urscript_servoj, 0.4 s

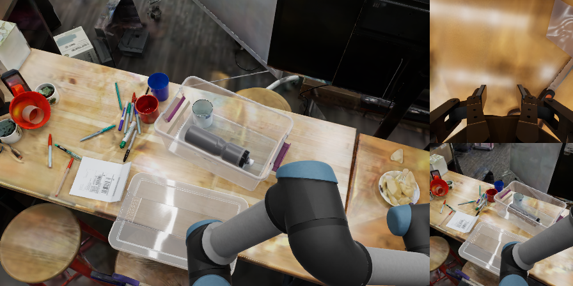R joints -250 -60 96 -125 -90 3, 345 -543 58, 0 1 -100, -96 -29 0, 43. Camera -116 -39 1270, 46 12 -88, 26 -97 0
servoj([-4.3567, -1.0434, 1.6713, -2.1903, -1.5695, 0.0599])
rq_move(127)

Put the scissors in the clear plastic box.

servoj([-4.4715, -1.1732, 1.7811, -2.1769, -1.5679, 0.4044])
